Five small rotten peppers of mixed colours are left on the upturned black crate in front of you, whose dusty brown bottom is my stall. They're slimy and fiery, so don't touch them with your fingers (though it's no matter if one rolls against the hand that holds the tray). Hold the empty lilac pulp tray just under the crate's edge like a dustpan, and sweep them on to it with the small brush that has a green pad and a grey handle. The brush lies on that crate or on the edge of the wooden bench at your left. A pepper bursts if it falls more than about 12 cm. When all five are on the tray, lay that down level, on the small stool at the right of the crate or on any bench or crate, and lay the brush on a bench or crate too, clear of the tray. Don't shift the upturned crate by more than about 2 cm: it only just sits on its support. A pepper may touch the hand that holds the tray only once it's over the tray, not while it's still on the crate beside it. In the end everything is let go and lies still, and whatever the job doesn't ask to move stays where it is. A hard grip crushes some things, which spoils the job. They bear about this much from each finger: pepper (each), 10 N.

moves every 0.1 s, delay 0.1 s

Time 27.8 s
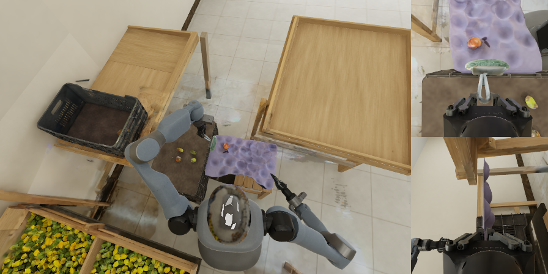C565 R575832323441489580487599504005e622765214 L467779376504600496474498404026e415667311

R496500484 L450483501
R494500476 L434495498
R492499471 L432498497
R492499470 L429501496
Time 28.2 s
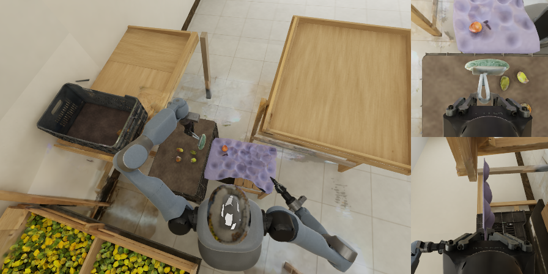C565 R573833316441489580487599504005e621763211 L446774377504600497473498404026e404667303

R492499471 L430500497
R494499479e494496485 L429500497
R496499486e493498486 L429499497
R499498495 L432499498
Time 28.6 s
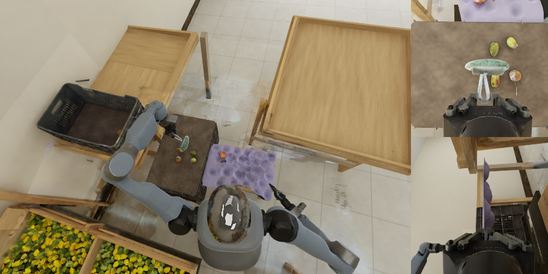C565 R571833306441489580487599504005e621760207 L418774376504600497473498404026e392671295

L435499499
L451499500e494502494
L466499500e501497497
L484498501
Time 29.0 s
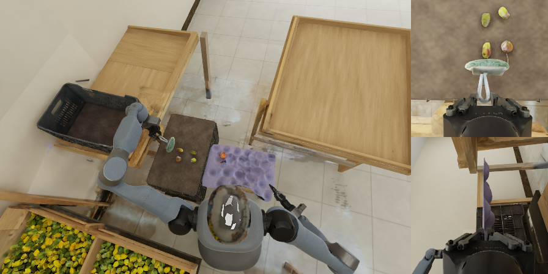C565 R570832305441489580487599504005e620760205 L395774375504600497474498404026e386675291

L494499501
hold
hold
L501505501
L501510501
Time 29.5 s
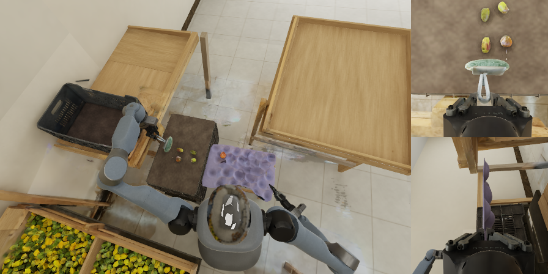C565 R570832305441489580487599504005e620760205 L392774376504600497474498403026e387674291

L502522500
L502530499e503502508
L508528496e505499507
L514520495500500500490
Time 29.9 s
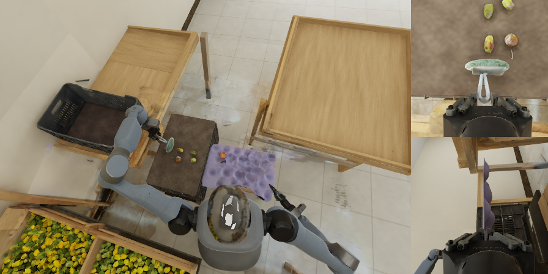C565 R570832305441489580487599504005e620760205 L393782377504600498474499403026e387675293

Re495503494 L533510491
Re494503493 L546504486
L562500484
L570500482
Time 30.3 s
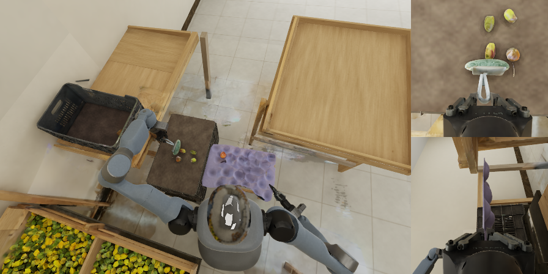C565 R570832305441489580487599505005e618760203 L407786373504600499475500403026e390672293

L574501479
L574501478
L574501478e514494511
L574501479e515497515
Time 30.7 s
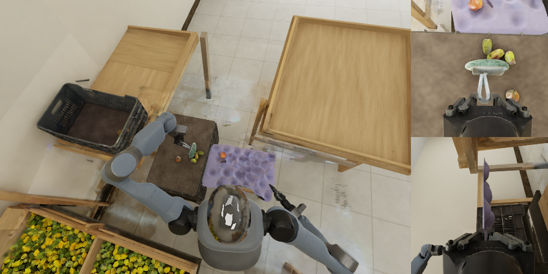C565 R570832305441489580487599504005e618760203 L435785366504600499475500403026e397666295

L569499480
Re495503494 L561495481
Re494503494 L535482488
L513471493
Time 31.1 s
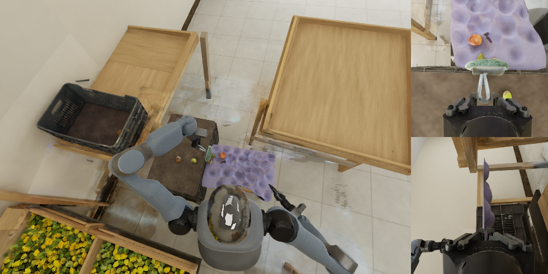C565 R570832305441489580487599504005e617761202 L461783358504600498474499403026e403664298

R500500499 L481471499
R500500497 L461477500501499500490
R498500491 L440490498500496499490
R497500486499501500496 L433497497500497499490
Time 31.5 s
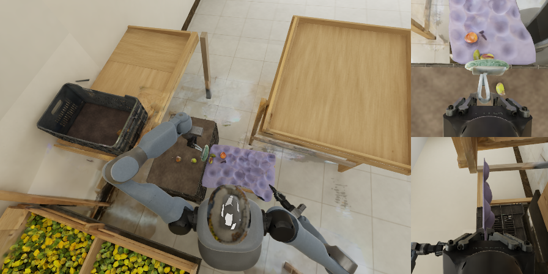C565 R570832304441489580487599504005e617761201 L452774357504600498474499403026e399662290

R496500486 L428502496499497500490
R497499488e491500488 L429501497500497500490
R498499494e491503490 L429500498500496500490e471519471
R500499498 L429500497500496499490
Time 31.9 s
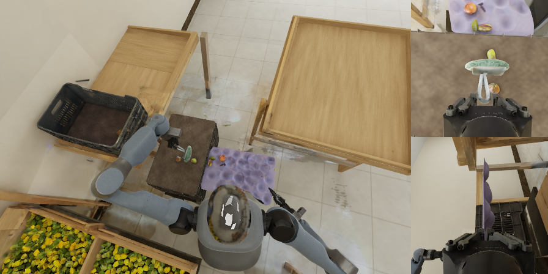C565 R569833299442490581487599503005e616759199 L423774356504600498478499403026e386668279

L432500498501497499490
L434500498501496500490
L451499499500497500490e499499491
L466499500e506491497
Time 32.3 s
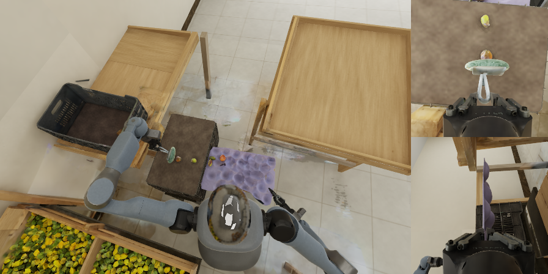C565 R569833299442490581487599503005e615760198 L396775355505600498481499402026e377675271

L483498500
Re496503497 L494500500
Re496503497
hold
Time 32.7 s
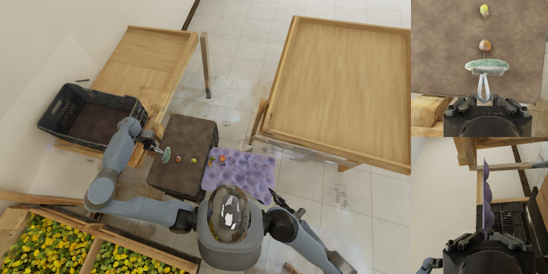C565 R569832299442489581487599503005e614760197 L390774356505600498482499402026e379673270

hold
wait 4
R500500501 L500505500
R500500503 L500510501
R501500506 L500520500
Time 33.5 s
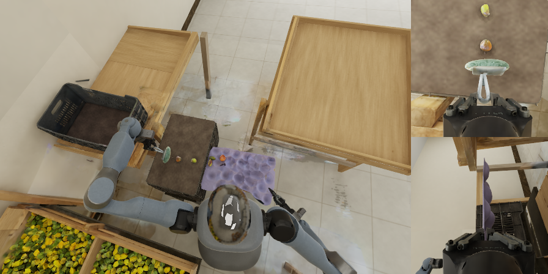C565 R569832299442490581487599503005e614760197 L390775356505600499482499402026e379673271

R502500509501500501496 L500528500e504498511
R503500511 L506526498e506496511
R503501510 L510520496
R503501507 L525511495
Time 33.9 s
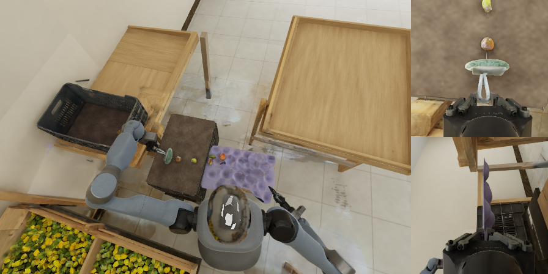C565 R569832302442489580486599504005e614762198 L391784356505600499482499402026e380673274

R502501505 L537504493
R502501503 L552500491
R502501501 L559501489
L567501488
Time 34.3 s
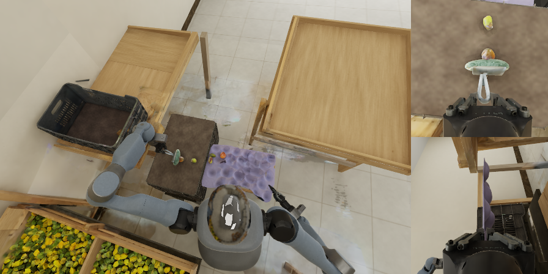C565 R570832304442488581486599504005e614762199 L407786354505600499483500401026e383670276

L570502486
L571502485e511496518
L571502485e513497522
L570501486
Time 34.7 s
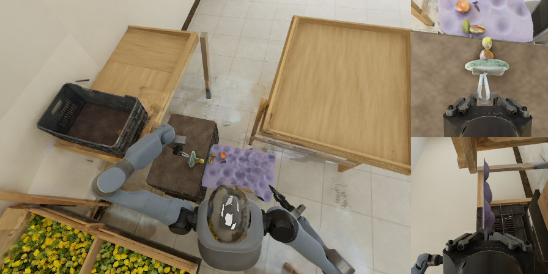C565 R570833304442489581486599504005e614762199 L435786349505600499484500401026e389666282

L566499487
L548489489
L531479492
L502472494500499500490e511480479
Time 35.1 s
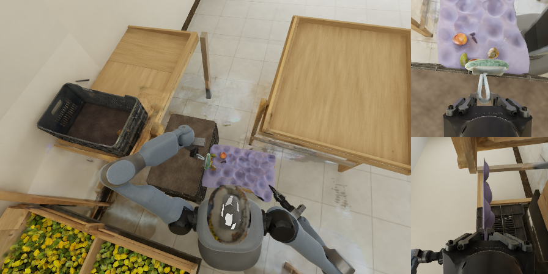C565 R570833304442489581486599504005e614762199 L459782343505600497482498402026e397661286

L480469494501497500490e502482464
L456479489501495501490
L446491481501494500490
L439499475500493499490
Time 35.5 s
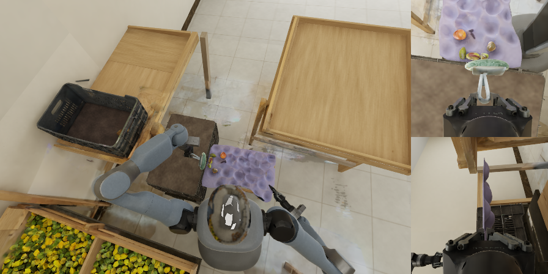C565 R570833304442489581486599504005e614762199 L447773340504600499487499401026e395658275

L439499474500493499490
L441499476499493499490
L444499477500494500490
L458499484500495500490
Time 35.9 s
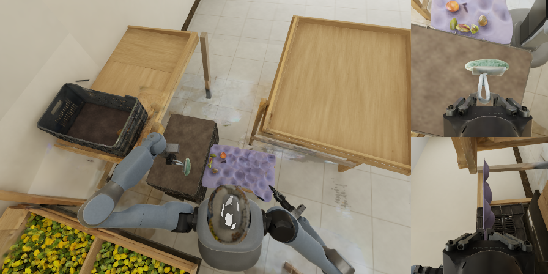C565 R570833304442489581486599504005e614762199 L422773331505600499496499400026e383665256

L473499489500496499490
L487500496e503497490
L496500499e504495497
hold
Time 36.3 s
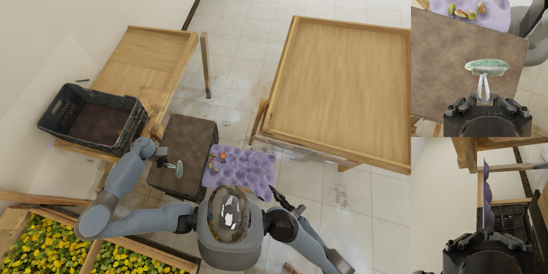C565 R570833304442489581486599504005e614762199 L412773328505600499500499400026e382666247

hold
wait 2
R500497501 L499503498501499497490
R500494502500499501496 L499506496502497495490
R500487503 L500511493503494489490
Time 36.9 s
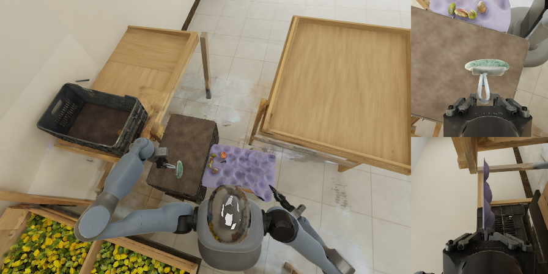C565 R570832304442488581486599504005e614762199 L412774327508600500501500400026e382667245

R500482503501500502496 L500515490504493484490
R499475504501500503496 L498521486506489479490
R499471505501499504496 L497524484508487475490e498520459
R495468509501499502496 L496527481508486473490
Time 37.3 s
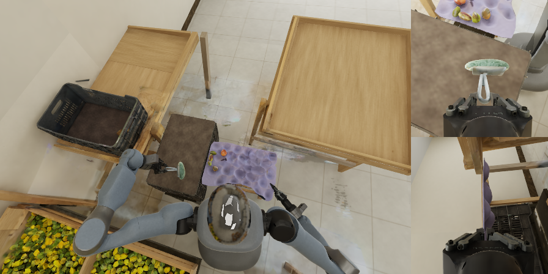C565 R571824305442486580482598505005e616758199 L412781323532594508514504401026e378675233

R490468512501499502496 L494527481508484472490
R481467516501498501496 L493527482507484472490
R476468521 L493528482507485473490
R467468526500497499496 L493527485506488478490
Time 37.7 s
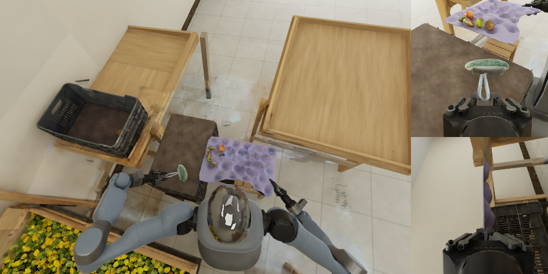C565 R566811313441485579481598505005e620752200 L410792315566569530538504408026e376683225

R461469529500496498496 L493526487505490482490
R457469532501496497496 L495522492503493488490
R456470534501497497496 L496521493502495492490
R455474534501497498496 L498516499502498496490e492523495
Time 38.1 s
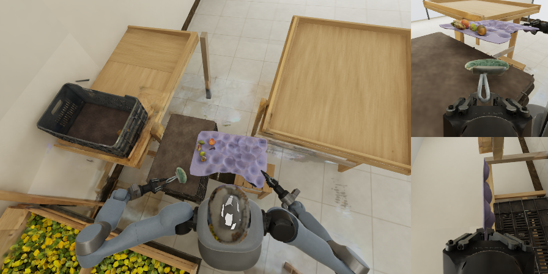C565 R553803324438488577485599502005e622752202 L409801311574554540548500412026e372690227

R454478534501497498496 L499515499e494523490
R454484536501497498496e488540516 L500509504
R454487537501497498496e483546519 L501509502
R454490538501497498496 L500507501
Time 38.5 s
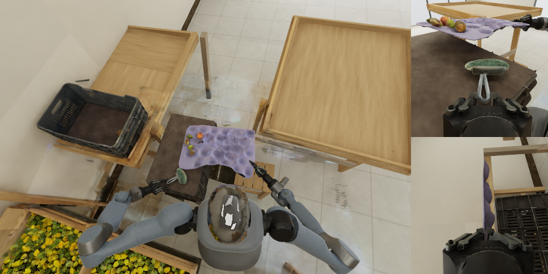C565 R535797339434492575489599501005e619764209 L408806311575552541549499413026e369696225

R453492538500497497496 L500504500e500513490
R457494535500498497496 Le501514485
R461494532501498497496 L501499502
R469497526500498497496
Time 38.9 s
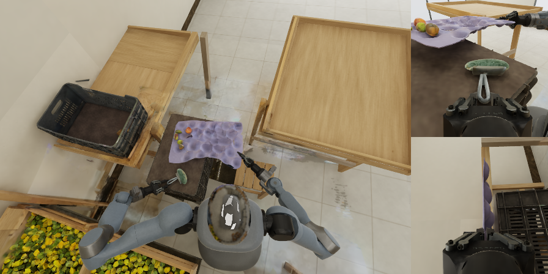C565 R518795353431496572493600500005e612781221 L408808310575552541549499413026e369700223

R476498522500499497496e480524521
R485500514500500496496e486515512 Le502510489
R490500508499500496496 Le502513486
R495500504499500496496
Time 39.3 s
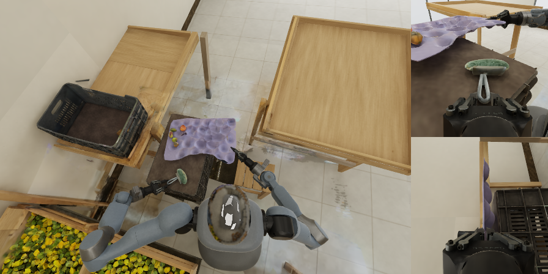C565 R509796361430500571499600499005e606789229 L408808311575552541549499413026e369701221

R495497501500500497496
R496498500500500497496
R497498500500500497496 Le502512489
Le503514487
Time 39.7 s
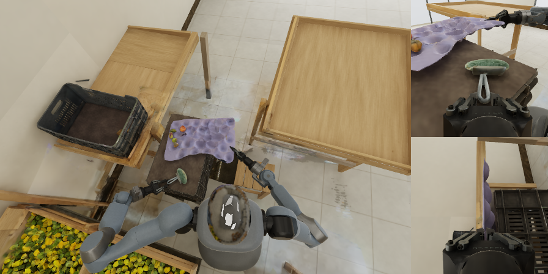C565 R508795362430503571503600498005e606790230 L408808311575552541548499412026e370703219

hold
R499503500
R499503500
R500502500
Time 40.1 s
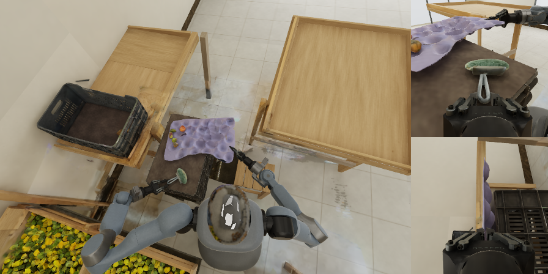C565 R507795362430504571504600498005e606790231 L408808311575552541548500413026e370705217

R500502500
hold
hold
hold
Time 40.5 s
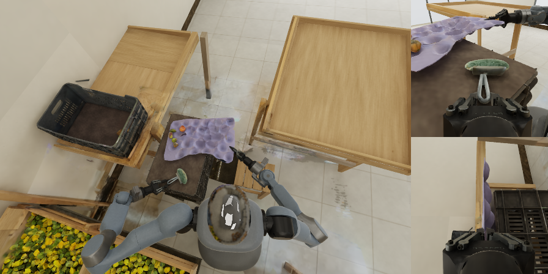C565 R507795362430504571504600498005e606790231 L408808311575552541548499413026e370706217

hold
R500501500499500499540 L500500500500500500529
R500501500499500499540 L500500500500500500529
R500496500501500501540 L500500500500500500526
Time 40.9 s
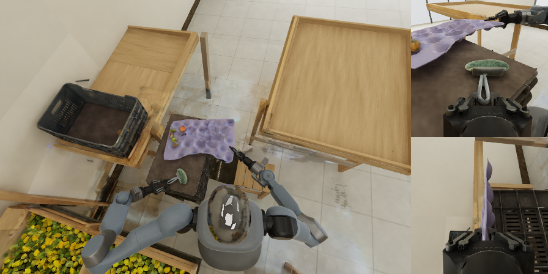C565 R507797362430506571506600497022e606790231 L408808311575552541548499413037e370706216

R500496500501500501539 L500500500500500500509
R500499500500500500526
R500500500499500500515
hold
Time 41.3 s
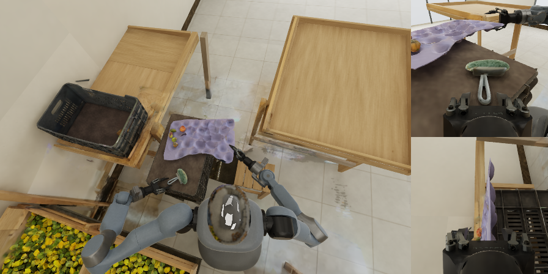C565 R507796362430506571505600497068e606790231 L408808311575552541548499413054e370706216

hold
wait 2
R501499500 L498499499
L497497499
R506501494 L492491497
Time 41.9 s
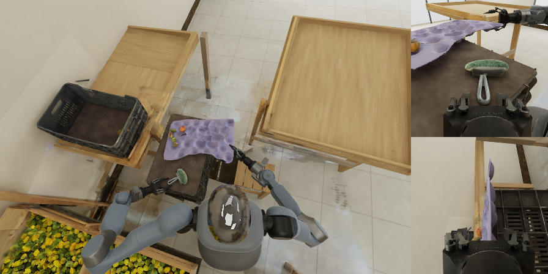C565 R507795362430506571505600497070e607789230 L408807310575552541548499412054e370706216

R512502489 L488485495
R519502481 L484482493e509501483
R524501476 L483481492e509502483
R525502473 L483480495
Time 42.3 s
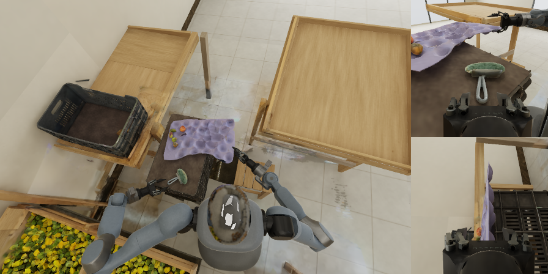C565 R513796357430505571505600497070e611784225 L404801307575552540548499412054e373705212

R524503474 L483482494
R517503480e509480480 L487487495
R511502487e504487486 L490492497
R505500493 L496496499
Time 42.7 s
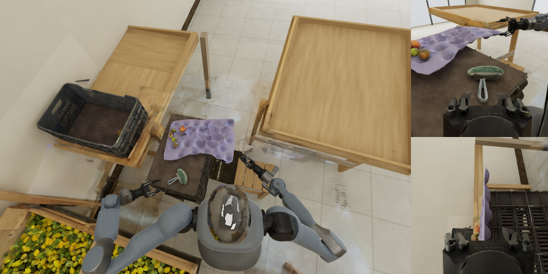C565 R522796348430506571505600497070e617774217 L399795305575552541548499412054e375704208

R501500497 L497499500
hold
hold
hold
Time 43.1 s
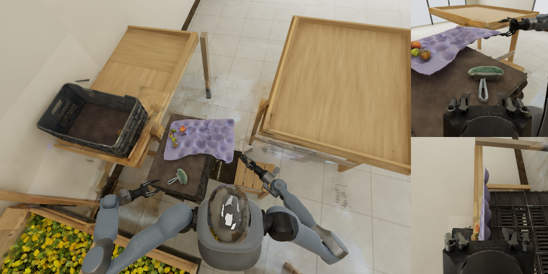C565 R522796347430506571505600497070e617773216 L398794305575552541548500412054e375704207

hold
hold
hold
hold
